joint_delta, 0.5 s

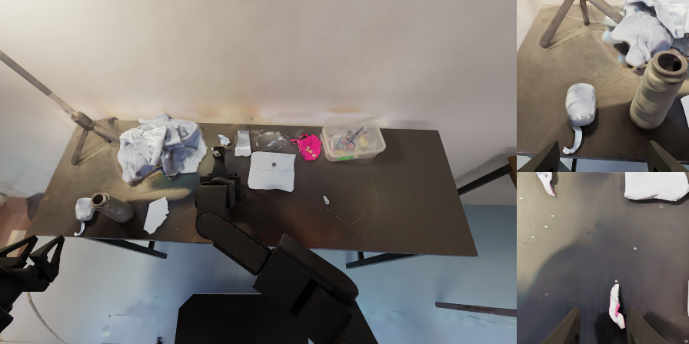R joints -33 2 59 -78 -22 -56 62, 497 8 28, 59 0 -81, 0 -100 1, 29. L joints -31 -44 7 129 40 22 -33, 308 357 149, 87 1 -50, 1 -100 0, 55. Camera 229 -97 659, 43 2 -90, 1 -100 -2

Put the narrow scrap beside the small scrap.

R505501483527477524462501 L500500500500500500500501
